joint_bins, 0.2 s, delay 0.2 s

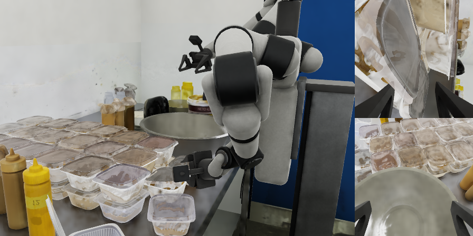R joints -17 131 -29 -123 85 -29 -64, 385 -288 342, 32 82 -48, 93 -36 0, 89. L joints -17 85 -101 -136 114 -45 -31, 226 124 89, 83 -43 -35, 26 -26 93, 45. Camera -99 957 486, 38 -89 -25, -92 -40 2

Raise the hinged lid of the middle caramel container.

128 128 128 128 128 128 128 255 121 132 125 125 121 132 135 125
